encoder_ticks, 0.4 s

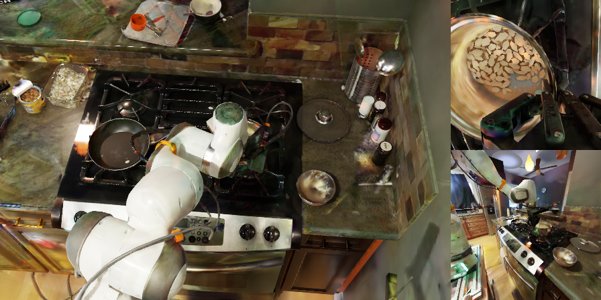R joints 12 -6 -30 -133 -2 139 -100, 513 -171 343, 15 -3 -99, -98 13 -15, 8. Camera -189 -244 1551, 53 8 -85, 13 -99 -1
2183,1985,1701,534,2030,3625,909,8

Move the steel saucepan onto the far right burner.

2182,1974,1702,566,2031,3606,915,0
